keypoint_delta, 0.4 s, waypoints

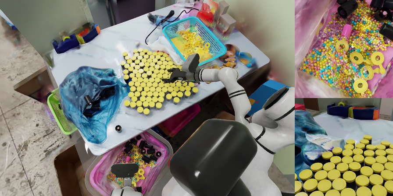R 107 732 506, -69 60 41, 51 -1 86, 64. L -70 842 -35, -2 100 5, 100 1 4, 45. Camera 838, 0 89 45, 100 0 0

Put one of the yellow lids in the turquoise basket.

L491522478491502485506499527
